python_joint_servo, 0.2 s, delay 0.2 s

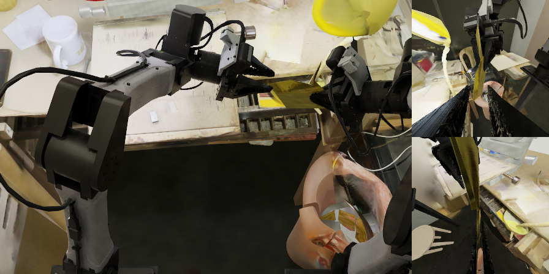R joints -17 90 65 -53 -55 -69, 332 -182 166, 36 75 -55, 87 -48 -9, 8. L joints -22 112 75 0 72 42, 358 -84 183, -13 -97 -18, -98 15 -11, 33. Camera -114 7 854, 46 3 -89, 2 -100 -2
right.servo_j([-0.289, 1.565, 1.138, -0.921, -0.965, -1.198])
right.gripper.move(0.008)
left.servo_j([-0.378, 1.962, 1.304, 0.004, 1.264, 0.740])
left.gripper.move(0.033)

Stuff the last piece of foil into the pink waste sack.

right.servo_j([-0.420, 1.513, 1.093, -1.019, -0.900, -1.302])
right.gripper.move(0.000)
left.servo_j([-0.382, 1.652, 1.114, -0.269, 1.004, 0.760])
left.gripper.move(0.045)
